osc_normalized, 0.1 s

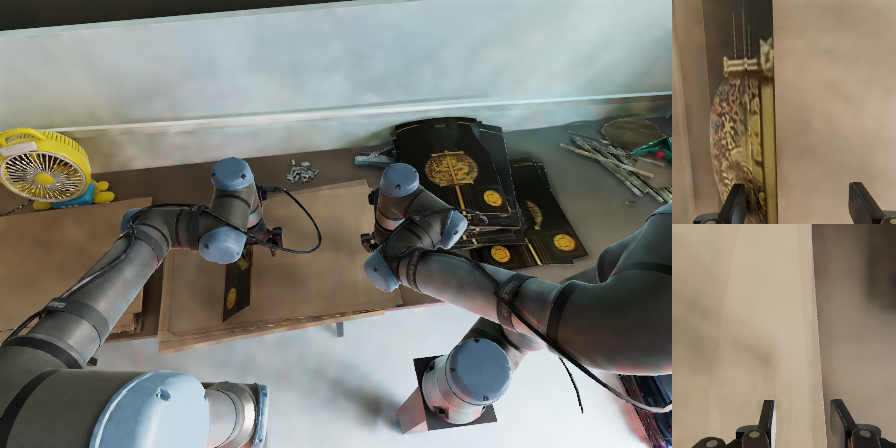R 342 -199 88, 0 0 -100, -2 -100 0, 40. L 354 129 138, -1 1 -100, -3 -100 -1, 70. Camera -136 -37 1024, 53 -4 -85, -11 -99 -2

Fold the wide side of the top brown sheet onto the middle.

[0.000, 0.000, 0.000, 0.000, 0.000, 0.000, 0.07, -0.043, -0.081, 0.033, 0.028, -0.009, -0.093, -0.21]
